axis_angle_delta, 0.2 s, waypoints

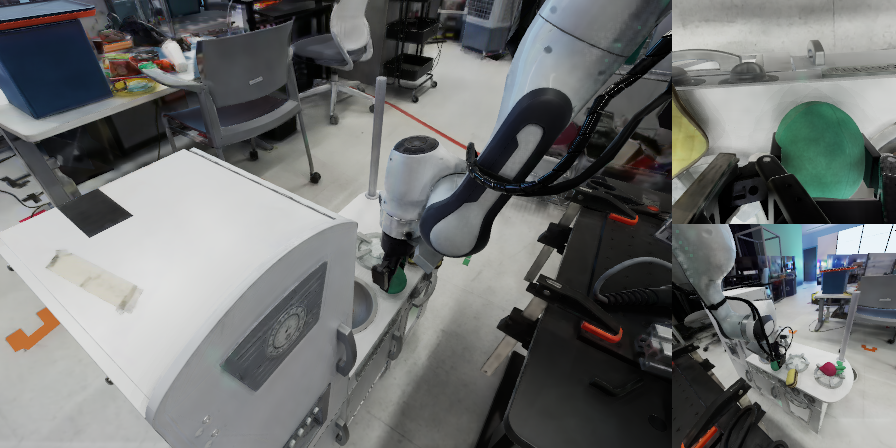R 597 63 29, 0 0 -100, 0 100 0, 54. Camera 381 525 638, 48 -58 -66, -77 -64 0

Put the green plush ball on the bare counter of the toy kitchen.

position: 0.0 0.0 0.6; rotation: -0.75 0.25 -0.61 0.4; gripper: 8.7
